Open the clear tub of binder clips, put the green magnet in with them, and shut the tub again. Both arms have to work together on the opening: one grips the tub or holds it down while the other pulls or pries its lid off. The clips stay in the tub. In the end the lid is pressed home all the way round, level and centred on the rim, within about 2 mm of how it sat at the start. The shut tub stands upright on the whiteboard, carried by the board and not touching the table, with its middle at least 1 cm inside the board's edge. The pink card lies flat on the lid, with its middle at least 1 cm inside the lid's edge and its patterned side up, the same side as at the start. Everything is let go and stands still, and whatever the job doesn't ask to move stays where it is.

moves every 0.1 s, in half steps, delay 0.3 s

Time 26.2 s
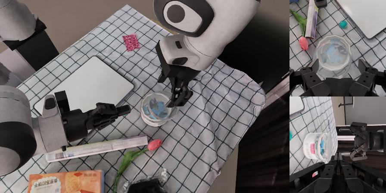C564 R487624305588525540523403509001e350530290 L513630319466593487477505597080e431532375

L502508499
L501506502
hold
hold
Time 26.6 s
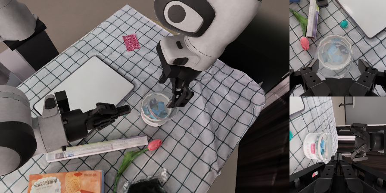C564 R487624305588525540523403509001e350530290 L513631318466593487478506597080e431533375

L500496503
L500496503
hold
hold
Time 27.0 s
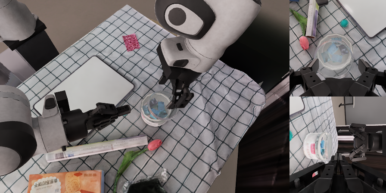C564 R487624305588525540523403509001e350530290 L513631318466593487478506597080e431534374

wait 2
L517502502504500492491
L533506502506502482491
L561510499510504468479
L583514494514504457486
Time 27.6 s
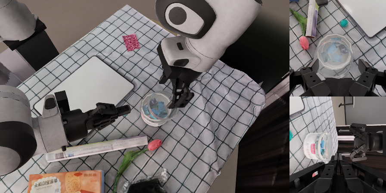C564 R487624305588525540523403509001e350530290 L514631319466593488478505597077e431534374

L592518492516504453475
L595520490516504450485
L576528489514502460483
L558534492510500471492
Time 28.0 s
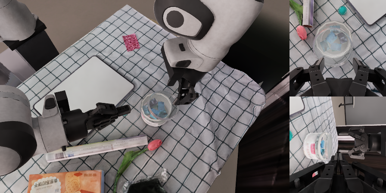C564 R487624305588525540523403509001e350530290 L523632320482598494482503598057e431534373

L536542494506498482500
L527546496503496487500
L517544496502496490500
L511542494501496492500
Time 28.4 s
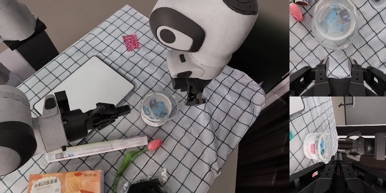C564 R487624305588525540523403509001e350530290 L531636319496600499485500599040e430537370

L498528491501496492500
L490516490499496493500
L484506490501496494500
L481500492501496494500
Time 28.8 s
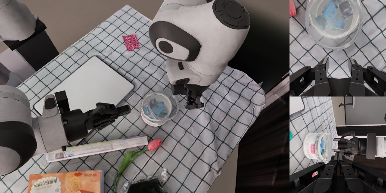C564 R487624305588525540523403509001e350530290 L532642319497600500486500599040e431539369

L478496495501494494500
L476492499501494494500
L474490500501494494500
L473490502501496494500
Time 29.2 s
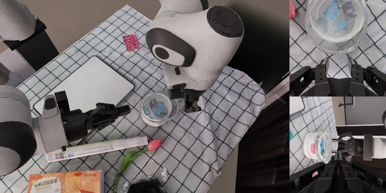C564 R487624305588525540523403509001e350530290 L530644317498600500486500599040e431539368

L471490503501496494500
L471490503501496494500
L470490504501494494500
L470490504501494494500
